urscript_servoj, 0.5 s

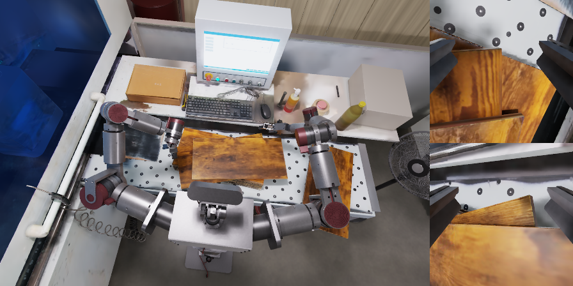R joints 16 88 -102 -63 84 -40 127, 571 -258 183, 37 53 -76, 10 -84 -53, 72. L joints -40 73 47 -110 82 -58 -23, 386 278 181, 35 18 -92, 88 25 39, 66. Camera -184 -4 1379, 46 3 -89, 10 -99 2
servoj([0.2718, 1.5373, -1.7883, -1.1027, 1.4659, -0.6978, 2.2234]) # right
rq_move(32) # right
servoj([-0.7060, 1.2722, 0.8246, -1.9164, 1.4267, -1.0089, -0.4025]) # left
rq_move(50) # left

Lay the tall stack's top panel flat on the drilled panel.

servoj([0.2354, 1.5150, -1.7886, -1.0640, 1.4581, -0.7018, 2.2200]) # right
rq_move(36) # right
rq_move(46) # left
